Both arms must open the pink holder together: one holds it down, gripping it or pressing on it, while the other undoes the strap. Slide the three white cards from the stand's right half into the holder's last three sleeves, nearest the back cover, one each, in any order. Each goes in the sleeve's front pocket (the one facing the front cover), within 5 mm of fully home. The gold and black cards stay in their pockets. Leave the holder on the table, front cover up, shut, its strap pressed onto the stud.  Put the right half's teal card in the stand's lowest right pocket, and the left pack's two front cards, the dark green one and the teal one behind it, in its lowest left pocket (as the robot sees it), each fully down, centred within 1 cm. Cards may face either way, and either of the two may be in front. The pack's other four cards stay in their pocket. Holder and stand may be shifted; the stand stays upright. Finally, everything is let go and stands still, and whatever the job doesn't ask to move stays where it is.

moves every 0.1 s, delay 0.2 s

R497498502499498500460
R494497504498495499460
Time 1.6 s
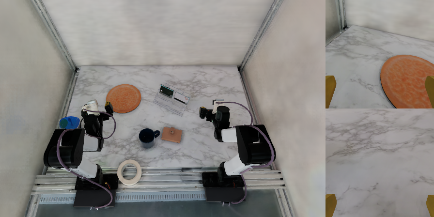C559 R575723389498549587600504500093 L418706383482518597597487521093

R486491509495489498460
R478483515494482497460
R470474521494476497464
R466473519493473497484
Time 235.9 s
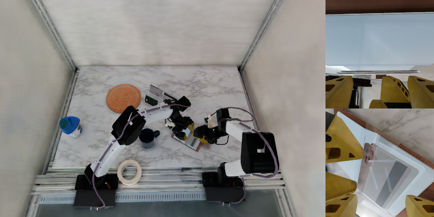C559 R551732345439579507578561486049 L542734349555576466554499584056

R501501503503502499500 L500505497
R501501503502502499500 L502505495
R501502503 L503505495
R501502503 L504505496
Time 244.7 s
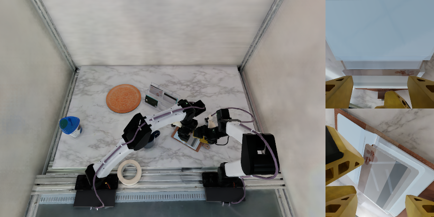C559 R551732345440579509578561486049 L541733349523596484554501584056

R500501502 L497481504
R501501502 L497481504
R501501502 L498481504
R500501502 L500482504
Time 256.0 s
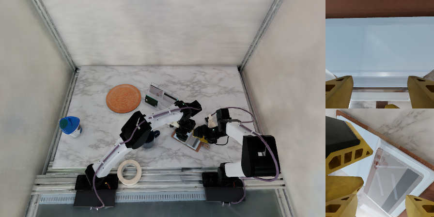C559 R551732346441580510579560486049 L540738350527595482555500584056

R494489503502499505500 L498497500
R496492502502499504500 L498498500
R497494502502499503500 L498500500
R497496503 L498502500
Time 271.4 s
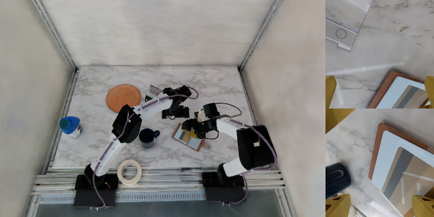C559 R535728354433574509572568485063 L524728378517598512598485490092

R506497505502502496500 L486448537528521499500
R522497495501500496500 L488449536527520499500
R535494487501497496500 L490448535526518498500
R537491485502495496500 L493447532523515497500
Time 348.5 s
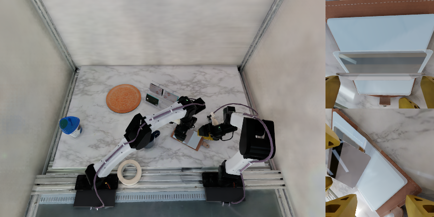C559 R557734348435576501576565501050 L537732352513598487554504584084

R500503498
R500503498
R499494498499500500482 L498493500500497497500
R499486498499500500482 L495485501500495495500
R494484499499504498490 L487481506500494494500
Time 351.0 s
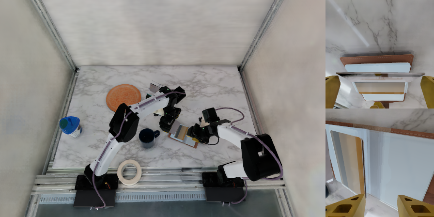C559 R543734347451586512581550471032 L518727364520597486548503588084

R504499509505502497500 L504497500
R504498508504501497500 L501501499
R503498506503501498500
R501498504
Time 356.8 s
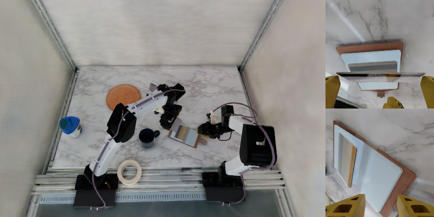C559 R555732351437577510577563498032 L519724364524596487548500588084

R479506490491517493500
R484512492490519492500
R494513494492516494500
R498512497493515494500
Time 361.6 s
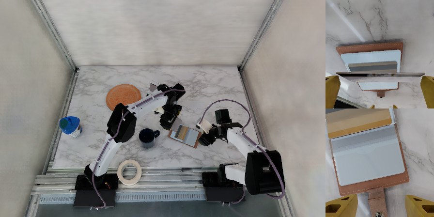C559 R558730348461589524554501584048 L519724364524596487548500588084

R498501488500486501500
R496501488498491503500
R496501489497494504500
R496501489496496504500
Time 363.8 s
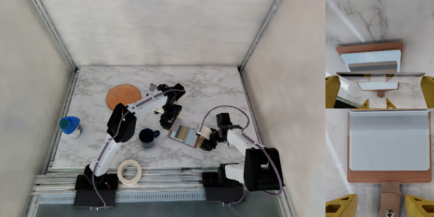C559 R558736342458589516538502592048 L519724364524596487548500588084

R499502508504501500500
R499500508504501500500
R500499508503501500500
R500499507
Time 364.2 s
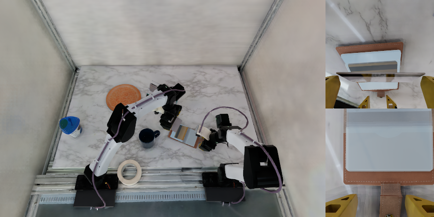C559 R558737342458589516538501592048 L519724364524596487548500588084

R499499507
R499499506
R500500504
R500500502
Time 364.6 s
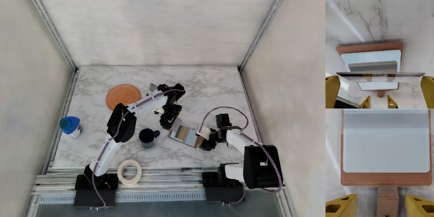C559 R558737343458589518538499592048 L519724364524596487548500588084

hold
hold
hold
R500501500500500500495
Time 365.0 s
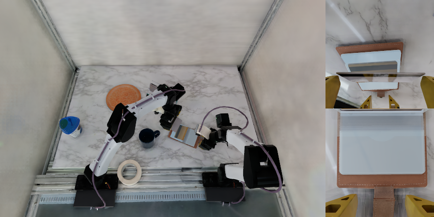C559 R558737344458589519539499592048 L519724364524596487548500588084

R500500500500500500495
R500500500500500500495
R500500499500500500495
R500500499500500500495
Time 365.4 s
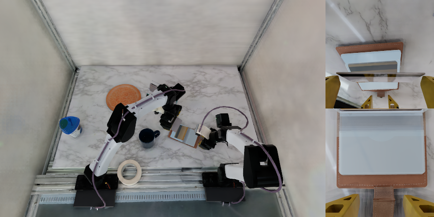C559 R558737344458589519539499592044 L519724364524596487548500588084

R500500499500500500495
R500500499500500500495
R500500499500500500495
R500500499500500500495
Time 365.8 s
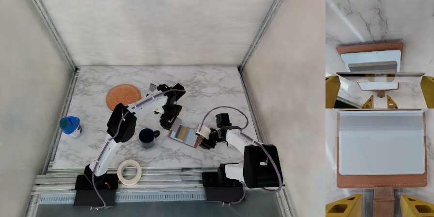C559 R558737344458589519539499592036 L519724364524596487548500588084

R500500500500500500495
R500500500500500500495
R500500500500500500495
R500500500500500500495
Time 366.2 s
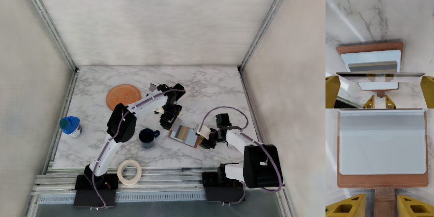C559 R558737344458589519539499592030 L519724364524596487548500588084

R500500500500500500495
R500500500500500500495
R500500500500500500495
R500500500500500500495
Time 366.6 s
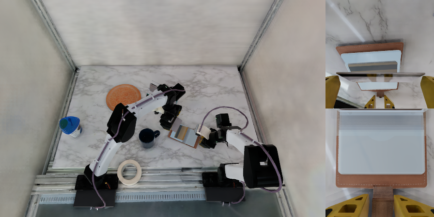C559 R558737344458589519539499592023 L519724364524596487548500588084

R500500500500500500495
R500500500500500500495
R500500500500500500495
R499500497500503500508
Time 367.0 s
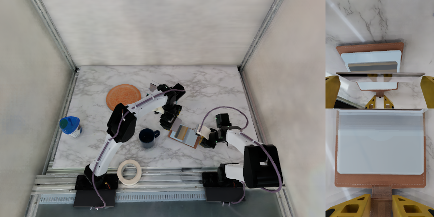C559 R558737344458589519539499592021 L519724364524596487548500588084

R498499495500507500500
R497499493500510500500
R498499492499512500500
R499499494500513500500
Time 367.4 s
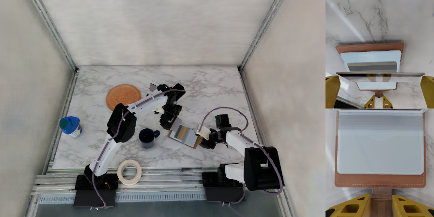C559 R557737342458588521542499591021 L519724364524596487548500588084

R500499496500514499500
R501499499500511499500
R503499503500508499500
R504499505501506499500
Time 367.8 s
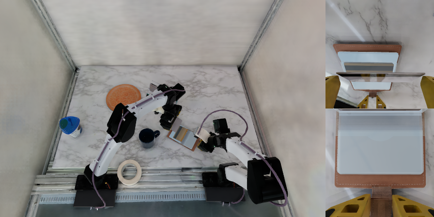C559 R555737339459588524551500586021 L519724364524596487548500588084

R505499505501504498500
R505499505502503498500
R505499505502503498500
R504499505502502498500
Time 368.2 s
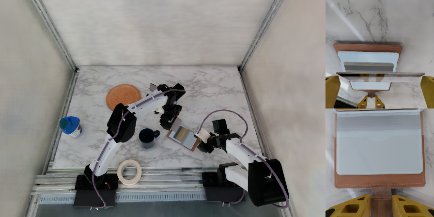C559 R555737339459588524553502584021 L519724364524596487548500588084

R503499504
R502500504
R502499503
R501499503
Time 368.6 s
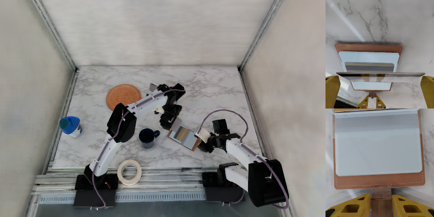C559 R556737339461589525555500584021 L519724364524596487548500588084

R500499502
hold
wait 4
R500499501501500500514
R500499501501500500511
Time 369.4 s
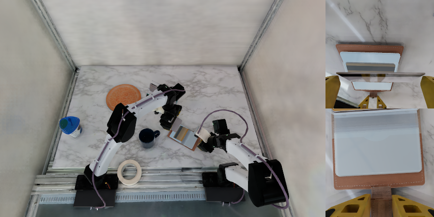C559 R556737340462589526555500584021 L519724364524596487548500588084

R499500500500500500506
R499501498
R499501497
R499501497
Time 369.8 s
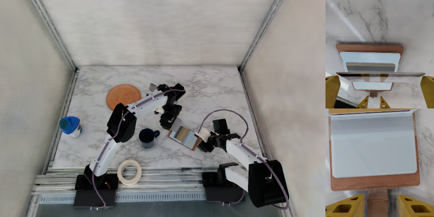C559 R557737341462588528555498583032 L519724364524596487548500588084

R499490497
R499479497
R497476499496505502500
R495477502493510504500
R493488501488516506500
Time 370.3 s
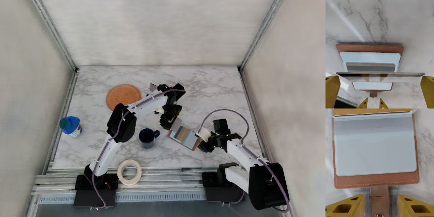C559 R556733341462588529556497583032 L519724364524596487548500588084

R492495500485520507500
R490498501484522508500
R490498504484524508500
R490496507485525508500
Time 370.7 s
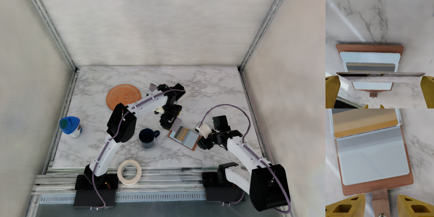C559 R554731342461588526569509572032 L519724364524596487548500588084

R490496509486526508500
R489495511487526509500
R489495513488526509500
R488495515488526509500
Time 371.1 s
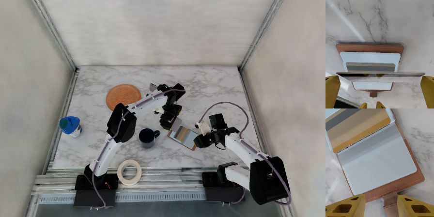C559 R552731342461590521583524551032 L519724364524596487548500588084

R487494516489525509500
R486494515489525509500
R486494515489525510500
R486494515489525510500
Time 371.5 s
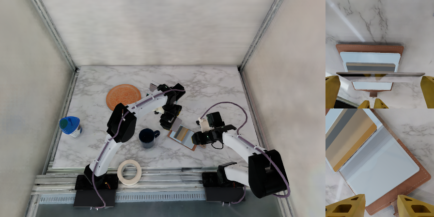C559 R550732343460590520590534528032 L519724364524596487548500588084

R485494515489525510500
R484493514489524510500
R484493514490523510500
R487493513492518509500
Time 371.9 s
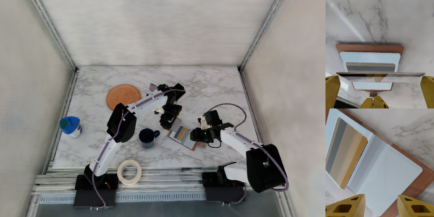C559 R547732346460589519591542497032 L519724364524596487548500588084

R487494512492517509500
R486494512491517509500
R486494511493515508500
R487493509495510507500
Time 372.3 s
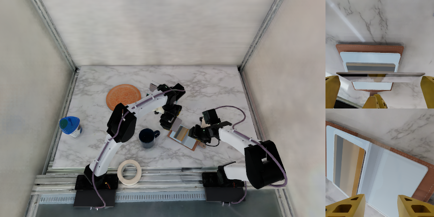C559 R546733348458589519586545475032 L519724364524596487548500588084

R490493507498505505500
R491494507499502504500
R492494506500500503500
R492494506501499503500
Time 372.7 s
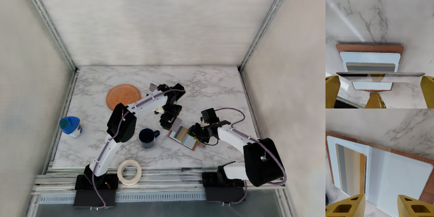C559 R545732348458589519582546466032 L519724364524596487548500588084

R492494506501499503500
R493495505501499503500
R496497503
R498499501
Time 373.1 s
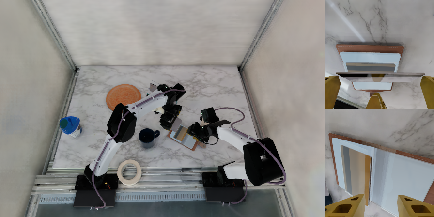C559 R543731350456588519581548466032 L519724364524596487548500588084

hold
hold
hold
hold
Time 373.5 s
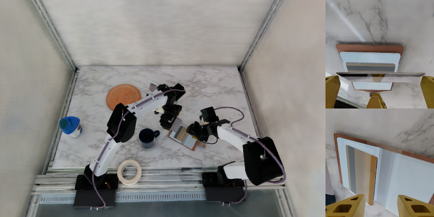C559 R542731350455587519580549466032 L519724364524596487548500588084

R495503496501498502491 L498502505501501501500
R489507492502497504491 L497504510502502503500
R486510490502496505495 L497505511502502503500
R486514487500497505500 L495505510501502503500
R489514491499498503500 L492505506501502504500
R490513496 L492503505501501503500
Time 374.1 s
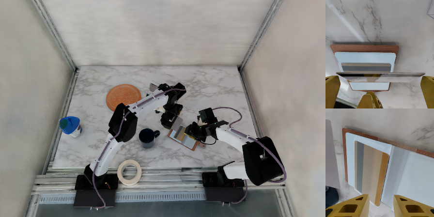C559 R538732349450584520579554471024 L521725366524596487549499587084

R492512499 L493502504
R493510500 L494501504
R493507501 L494502504
R493504502 L495501504
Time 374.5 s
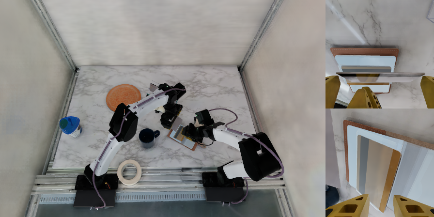C559 R534734349448583518579555472024 L520725366523597487550500587084

R496502503 L497501502
R496500506
R495500508
R496500507
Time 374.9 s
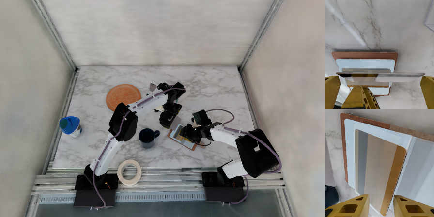C559 R532735349448583517578555471024 L518726367521597488550500587084

R497501507502502499500
R497501508502502499500
R499501507502502498500
R500500506502502498500
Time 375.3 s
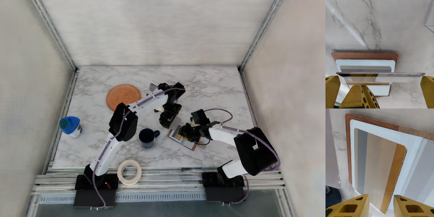C559 R530735349447583517578555471024 L518726367521597488550500587084

R501499506503502498500
R502500506503502498500
R502500506503502498500
R502500506503502498500
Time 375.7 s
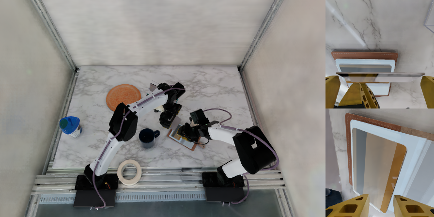C559 R529735350447583516578555470024 L518726367521597488550500587084

R502500505502501498500
R502500503
R502500502
hold
